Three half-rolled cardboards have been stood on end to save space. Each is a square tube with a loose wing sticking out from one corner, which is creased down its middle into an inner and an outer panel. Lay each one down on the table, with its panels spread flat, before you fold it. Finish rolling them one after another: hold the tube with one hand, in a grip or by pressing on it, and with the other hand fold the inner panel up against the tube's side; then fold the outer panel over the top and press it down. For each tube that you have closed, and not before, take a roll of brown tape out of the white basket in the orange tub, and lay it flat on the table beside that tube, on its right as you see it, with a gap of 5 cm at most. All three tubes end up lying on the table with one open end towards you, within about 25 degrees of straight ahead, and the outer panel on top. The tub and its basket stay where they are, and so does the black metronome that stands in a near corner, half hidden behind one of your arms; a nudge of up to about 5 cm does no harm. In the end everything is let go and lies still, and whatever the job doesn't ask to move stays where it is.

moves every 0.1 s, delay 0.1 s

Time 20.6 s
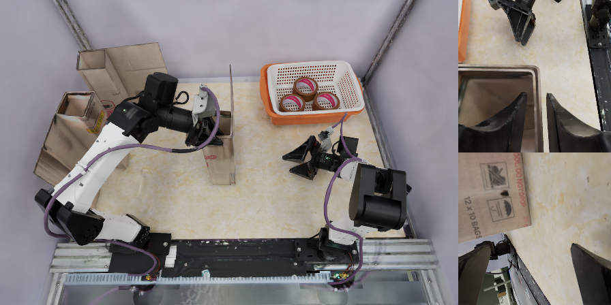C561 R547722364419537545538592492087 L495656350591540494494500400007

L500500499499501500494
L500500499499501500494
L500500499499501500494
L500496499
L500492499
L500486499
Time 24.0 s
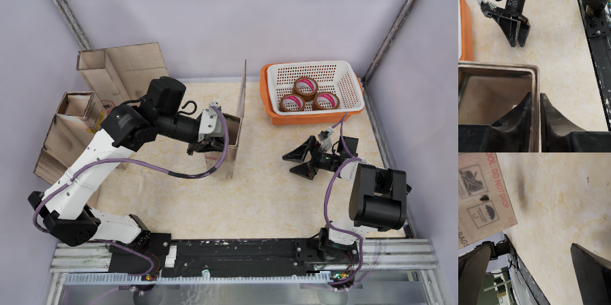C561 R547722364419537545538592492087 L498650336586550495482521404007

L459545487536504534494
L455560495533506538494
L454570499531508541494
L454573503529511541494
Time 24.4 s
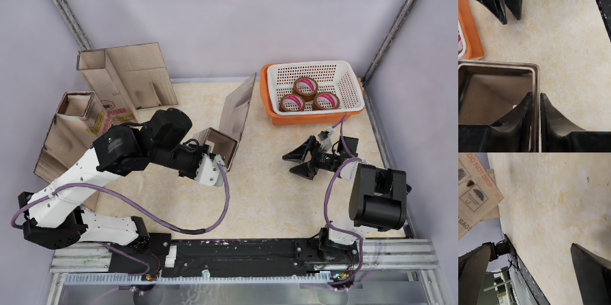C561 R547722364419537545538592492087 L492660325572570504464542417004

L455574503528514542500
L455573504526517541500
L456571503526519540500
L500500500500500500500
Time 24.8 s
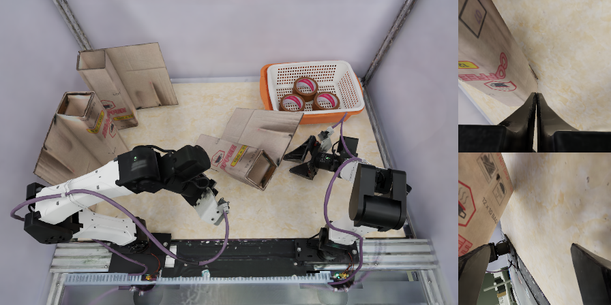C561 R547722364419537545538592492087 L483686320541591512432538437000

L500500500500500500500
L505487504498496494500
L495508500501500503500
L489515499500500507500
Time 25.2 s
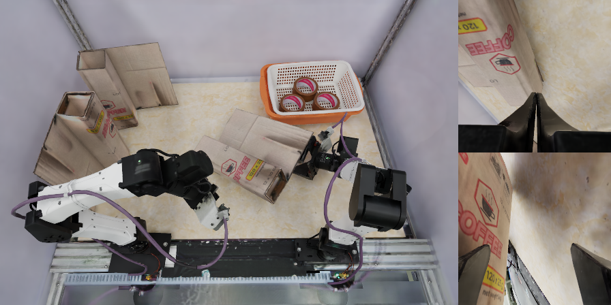C561 R547722364419537545538592492087 L485682320546588511434542438000

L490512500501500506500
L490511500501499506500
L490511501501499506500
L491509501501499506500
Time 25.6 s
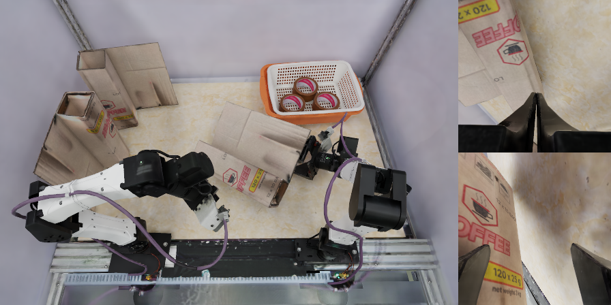C561 R547722364419537545538592492087 L485684320545589510433541438000

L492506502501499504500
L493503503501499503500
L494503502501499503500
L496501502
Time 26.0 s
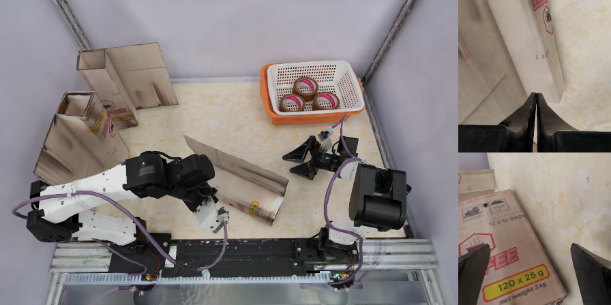C561 R547722364419537545538592492087 L483686320542590510432539438000

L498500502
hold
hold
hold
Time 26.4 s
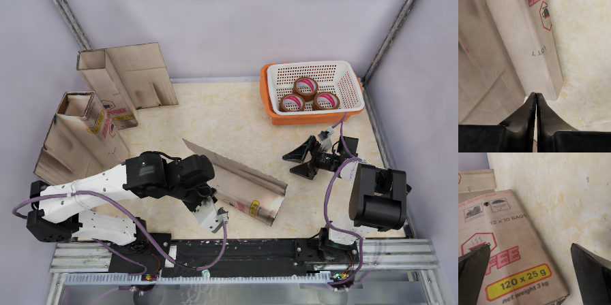C561 R547722364419537545538592492087 L482686320540591511432538438000

hold
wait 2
L499498502497494497514
L496496503494488494506
L491495506489477491507
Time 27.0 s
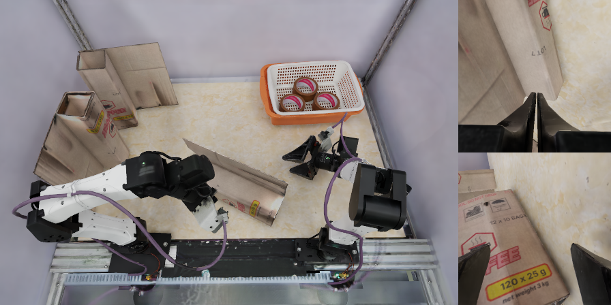C561 R547722364419537545538592492087 L482686320540591512433538436005

L487493508485469487500
L484493509481462485506
L483495510478458484505
L482496510477455484508
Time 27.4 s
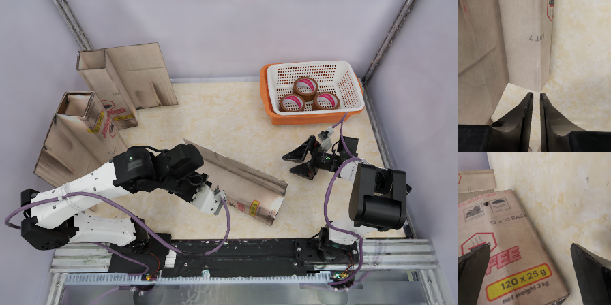C561 R547722364419537545538592492087 L477684326544588515459535416008

L481499510477453484505
L480500509477453485508
L480501509478452485505
L480502508478452486508
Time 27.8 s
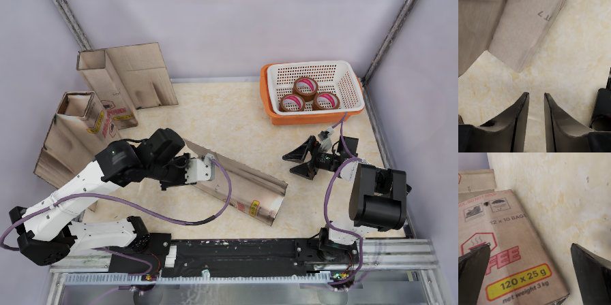C561 R547722364419537545538592492087 L468683333546586522508520402017

L480505507478452487500
L480507506477452488507
L480509505477453489500
L481510504476453489507
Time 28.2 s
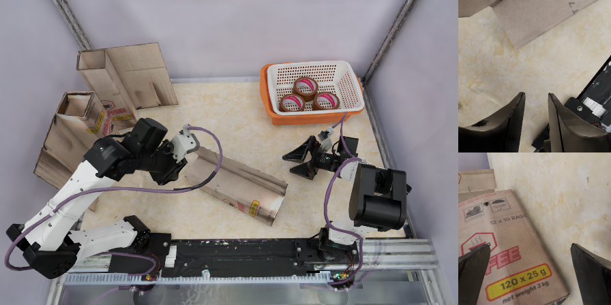C561 R547722364419537545538592492087 L458684339543586529556500417025

L482512503476453489505
L485514503475453489508
L487516504474453490505
L490517505473454490508
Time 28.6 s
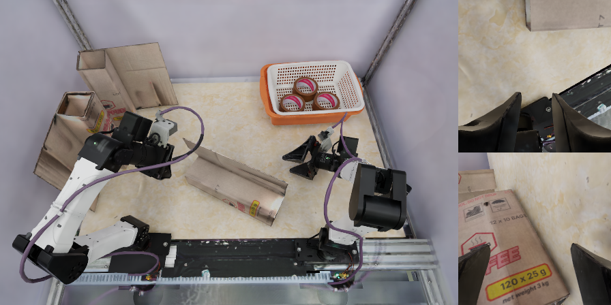C561 R547722364419537545538592492087 L449688342535589531587481455034

L492518507472454490505
L496520508472454489507
L499522509471454489500
L503525510470455489506
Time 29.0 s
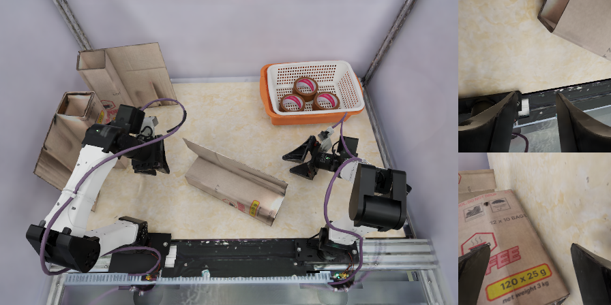C561 R547722364419537545538592492087 L442696346528594521594469511043

L507527512468456489500
L513532513466457490500
L518535515465458491500
L524537515466461492500
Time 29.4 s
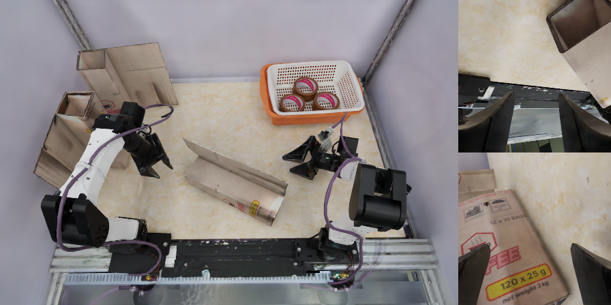C561 R547722364419537545538592492087 L442705349529596504581473552046

L526537516467463493500
L527533512472469495500
L527529509475474496500
L521517504484482497500
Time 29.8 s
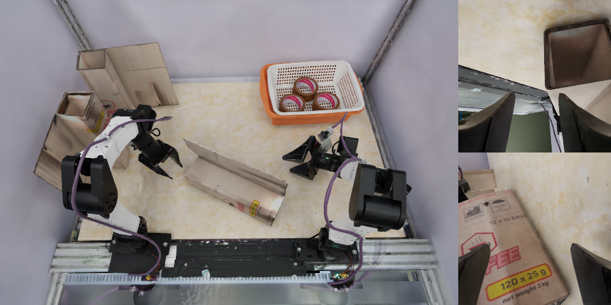C561 R547722364419537545538592492087 L447718353534593485558492581046

L515507501490489497500
L510500498495494497500
L507498496496496497500
L506498496496498497500
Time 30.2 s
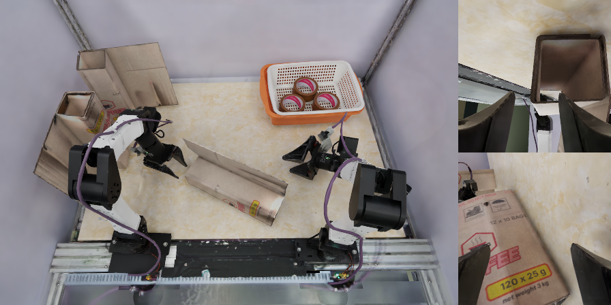C561 R547722364419537545538592492087 L450722354536591481549499587046

L506498495496498497500
L505499495497499498500
L503500495497500499500
L502500495
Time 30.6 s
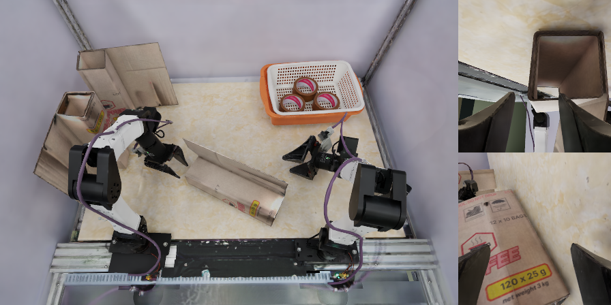C561 R547722364419537545538592492087 L451721354538590481547499588046

L500500497
L499500497
L499500498
hold
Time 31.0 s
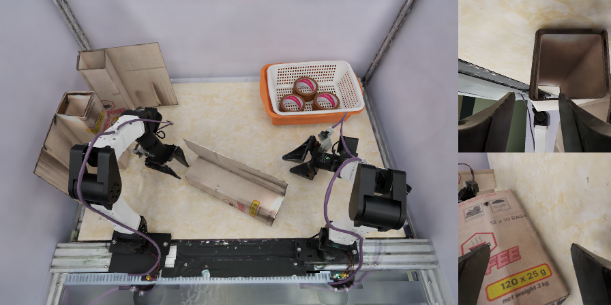C561 R547722364419537545538592492087 L451721353539590479547500588046

hold
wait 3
L500509500
L501519500502501501500
L504531499503502502490
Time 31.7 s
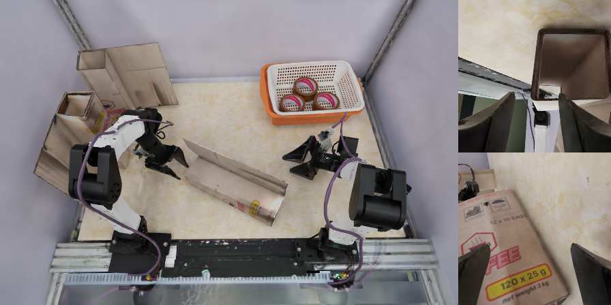C561 R547722364419537545538592492087 L451723352539589478547502588046

L507539500505503502490
L511538503506502503488
L513536505508501503495
L513527507508500502500
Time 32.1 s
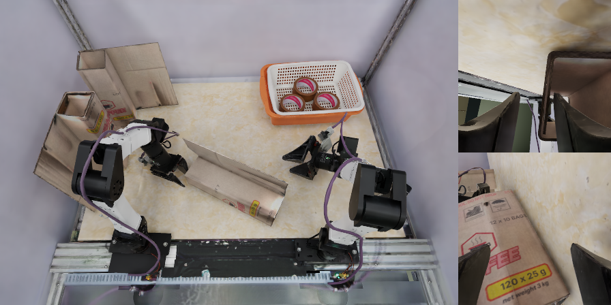C561 R547722364419537545538592492087 L454732348537589475550504586034

L513519506507499502500
L508511509506498501500
L505507509505498501500
L501505508504498501500
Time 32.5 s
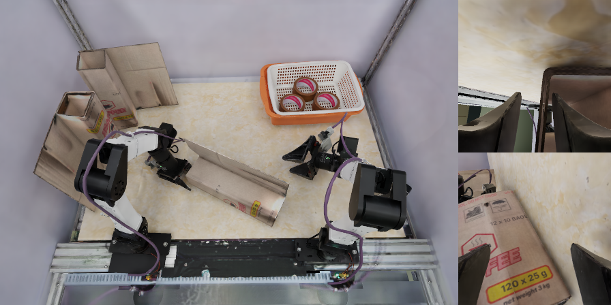C561 R547722364419537545538592492087 L458737348536590477551501586033

L500504507504498502500
L499504505503499502500
L499503505503499502500
L499502505503500501500
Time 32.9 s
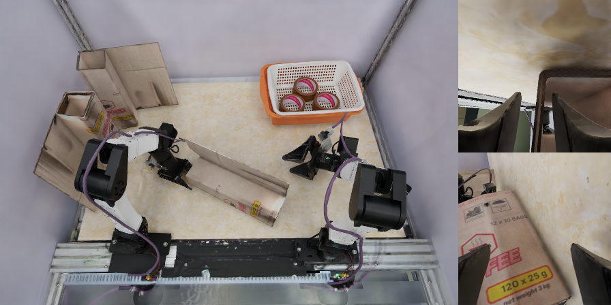C561 R547722364419537545538592492087 L458738349536591479550500587033

L499502504
L499501502
hold
hold
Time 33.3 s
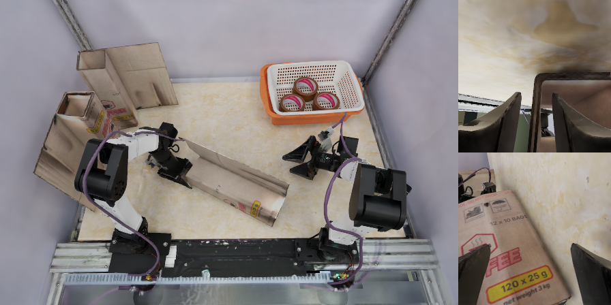C561 R547722364419537545538592492087 L458738350536591481550499587033

hold
hold
L500499500500500500467
L500499500500500500467
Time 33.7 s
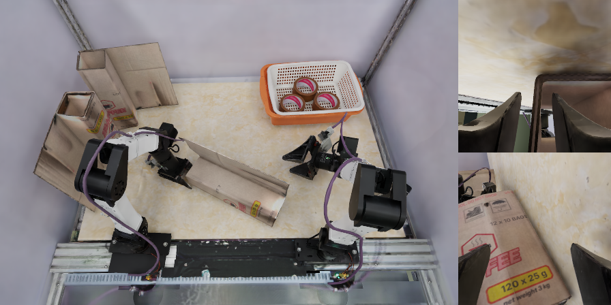C561 R547722364419537545538592492087 L458738350535592481550499587027

L500499500500500500480
L499499499499500500493
L499500499499500500493
L499500499499500500493
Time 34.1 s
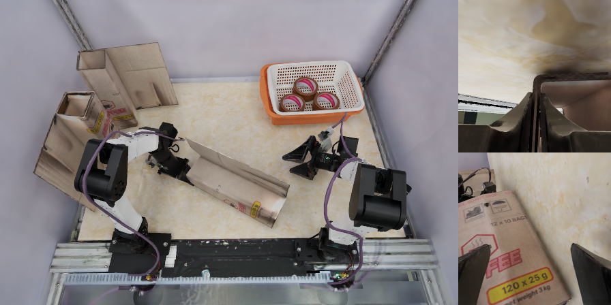C561 R547722364419537545538592492087 L458738350536591481550498587008

L499496499
L499492499
L499486499
L499480499
L499482500
L500485501
L502488503
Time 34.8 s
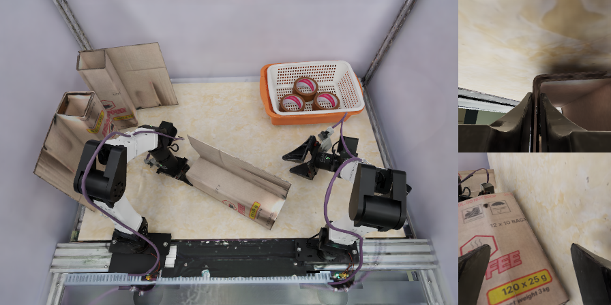C561 R547722364419537545538592492087 L457736349534592479550501587007

L503490504
L503490505503500498494
L503490505503500498494
L503491505503500498494
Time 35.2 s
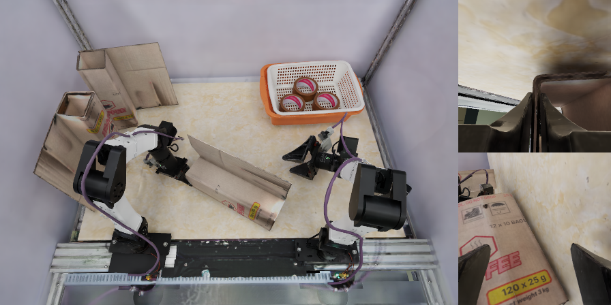C561 R547722364419537545538592492087 L457735349534592479550501587007

L503493504
L502497501
L502499500
hold
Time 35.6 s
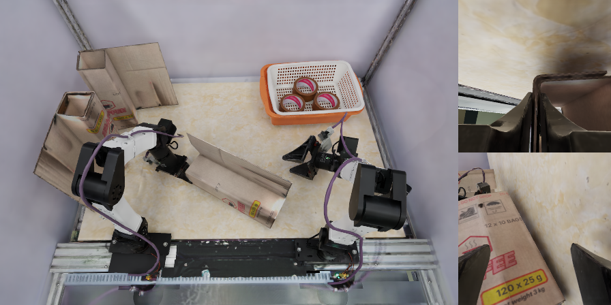C561 R547722364419537545538592492087 L457733350535592481550499587007

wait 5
L500488505505502499494
L499477511511505500494
L496457519520509501494
L492443524527513503494
L485432524532515507494
L480428522534516511494
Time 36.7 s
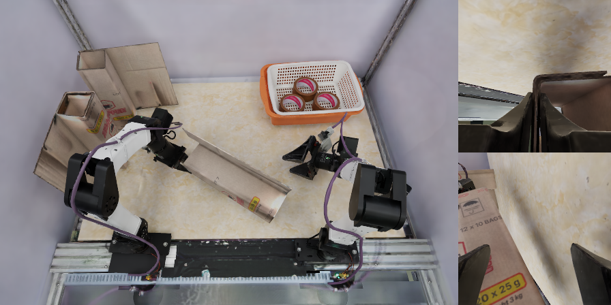C561 R547722364419537545538592492087 L458719357536593498555481581007

L474426517535516516494
L471426514535515519494
L467427513535513523494
L464427513534510526494
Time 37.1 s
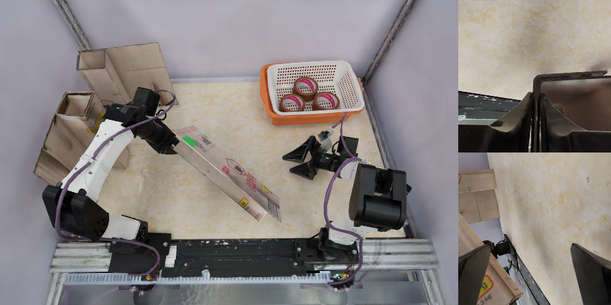C561 R547722364419537545538592492087 L454691363530591528568459561007

L460429517533506530494
L458430521533503532494
L457436529531497536494
L457440536530493538494
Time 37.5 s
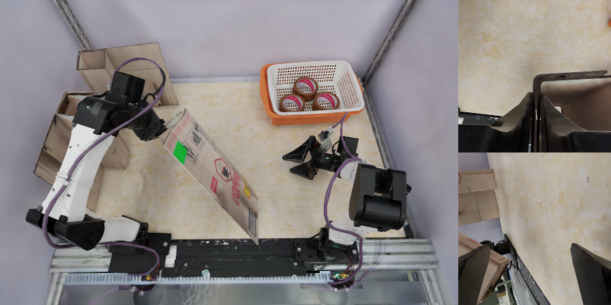C561 R547722364419537545538592492087 L445662366514580558583459537007

L461451547527486540494
L464462557524481542494
L468478558521476541494
L470486555521474539494
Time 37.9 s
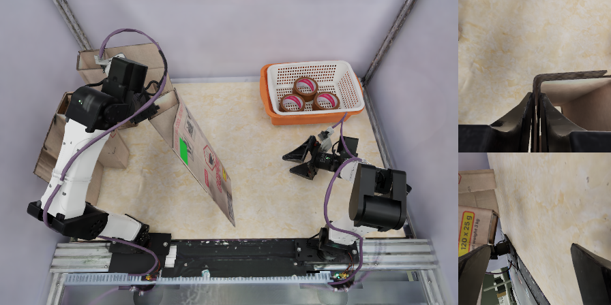C561 R547722364419537545538592492087 L440650374489568573591477535007

L472494544521475532494
L475499535521477526494
L480505526517482518494
L485505520515486512494
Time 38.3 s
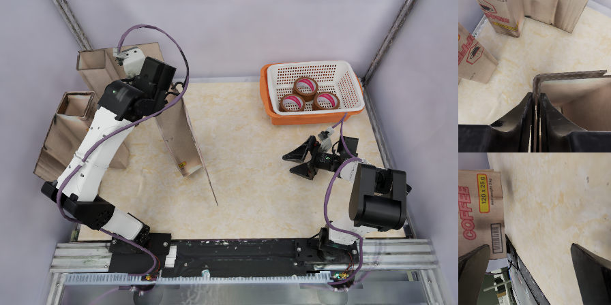C561 R547722364419537545538592492087 L435653383461554574588501547007

L488499515515489507494
L489495511514491504494
L491494510512492504494
L493494511510493504494
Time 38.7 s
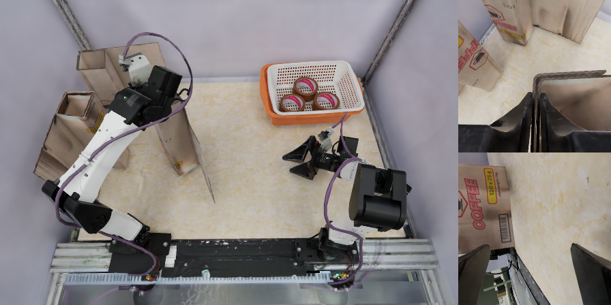C561 R547722364419537545538592492087 L434657385455549575586502550007

L494494511509493504494
L494494511509493504494
L494494510508493504494
L494494510508493504494
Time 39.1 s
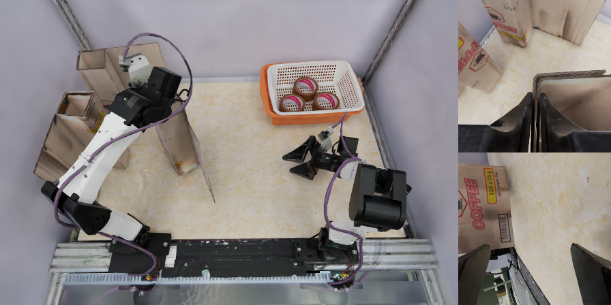C561 R547722364419537545538592492087 L433657385454547575586502551007

L495494509508494503494
L495494507506495503494
L496494505505496502494
L497494503503497502494
